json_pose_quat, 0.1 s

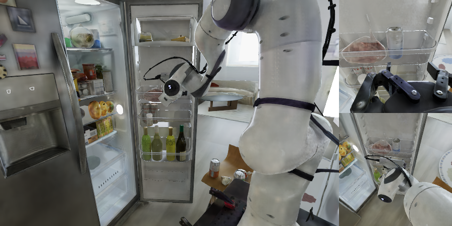R 637 -355 1164, 59 -76 -27, -79 -61 -2, 83. Camera -34 433 1384, 64 -70 -32, -74 -68 0
{"arm": {"position": [0.637, -0.355, 1.164], "rotation": [0.260, 0.712, -0.358, 0.546], "gripper": 0.083}}

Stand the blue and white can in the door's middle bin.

{"arm": {"position": [0.653, -0.352, 1.190], "rotation": [0.241, 0.733, -0.326, 0.546]}}
